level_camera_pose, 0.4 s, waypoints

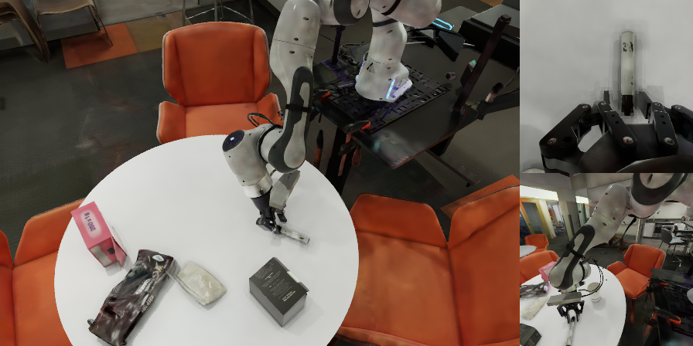R 70 952 607, 40 90 -18, -43 1 -90, 44. Camera 972, 1 76 65, 100 -1 0
R517738402540590482457501410044

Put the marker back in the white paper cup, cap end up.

R517739400538591481455500411044
